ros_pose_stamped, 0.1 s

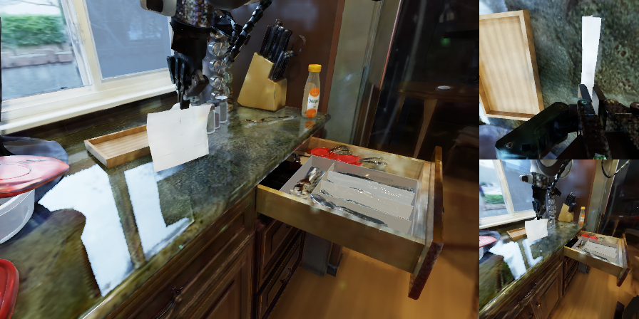R 705 275 161, 28 2 -96, -95 11 -28, 9. Camera 213 608 322, 61 -64 -46, -72 -69 0
pose: {position: {x: 0.7047, y: 0.2746, z: 0.1614}, orientation: {x: -0.660, y: 0.738, z: -0.087, w: 0.111}}
gripper: {position: 0.0087}

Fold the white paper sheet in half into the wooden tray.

pose: {position: {x: 0.7160, y: 0.2747, z: 0.1726}, orientation: {x: -0.665, y: 0.732, z: -0.104, w: 0.104}}
gripper: {position: 0.0000}
